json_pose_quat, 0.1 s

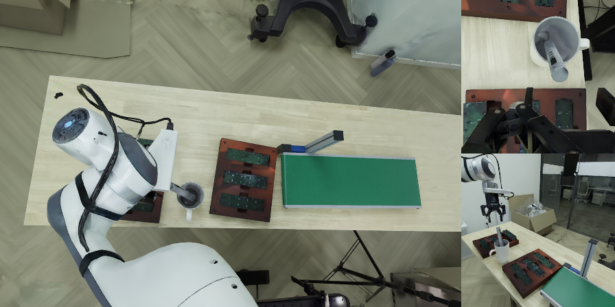R 532 253 231, -18 -35 -92, -98 13 14, 70. Camera 454 204 1004, 20 -18 -96, -3 -98 18
{"arm": {"position": [0.532, 0.253, 0.231], "rotation": [0.186, 0.654, -0.730, 0.074], "gripper": 0.070}}

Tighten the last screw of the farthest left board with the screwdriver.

{"arm": {"position": [0.531, 0.246, 0.243], "rotation": [0.199, 0.645, -0.731, 0.099]}}
